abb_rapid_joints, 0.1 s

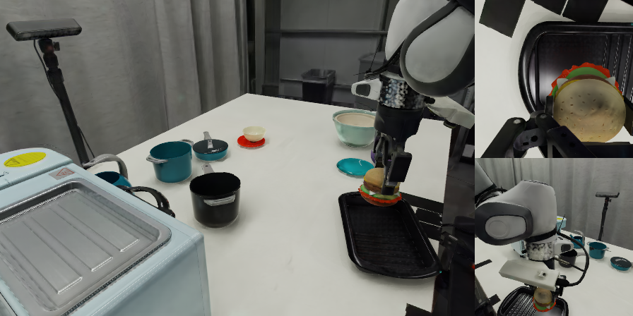R joints -31 -12 15 -163 8 153 -48, 347 -112 102, 1 0 -100, -41 91 0, 65. Camera 294 501 445, 49 -74 -45, -84 -54 -3
MoveAbsJ [-31.4,-11.6,15.2,-162.9,8.1,152.6,-47.6], vmax, fine, tool0;
g_MoveTo 65.2;

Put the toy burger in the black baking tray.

MoveAbsJ [-32.8,-3.2,15.8,-163.0,4.5,160.6,-45.1], vmax, fine, tool0;
g_MoveTo 26.0;
